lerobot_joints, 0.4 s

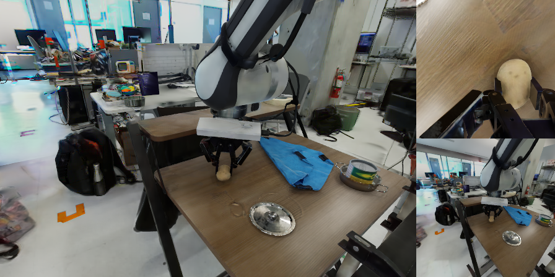R joints 24 61 -15 -84 20 143 40, 680 133 24, 0 -1 -100, 63 77 0, 30. Camera 275 438 355, 77 -48 -42, -51 -86 3
{"j1.pos": 24.1, "j2.pos": 61.2, "j3.pos": -15.4, "j4.pos": -84.1, "j5.pos": 19.8, "j6.pos": 142.9, "j7.pos": 40.1, "grip.pos": 36}

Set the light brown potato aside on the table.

{"j1.pos": 24.2, "j2.pos": 59.2, "j3.pos": -15.6, "j4.pos": -85.6, "j5.pos": 19.8, "j6.pos": 141.9, "j7.pos": 40.3, "grip.pos": 84}
